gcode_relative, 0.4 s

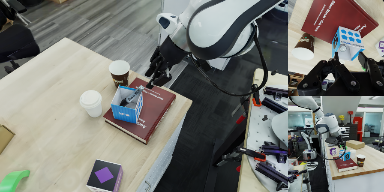R 528 122 198, 43 24 -87, -47 88 2, 50. Camera 375 510 659, 24 -55 -80, -91 -40 0

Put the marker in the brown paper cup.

G91 G1 X-0.3 Y-0.2 Z0.0 A0.1 B-0.1 C0.1 S50.0
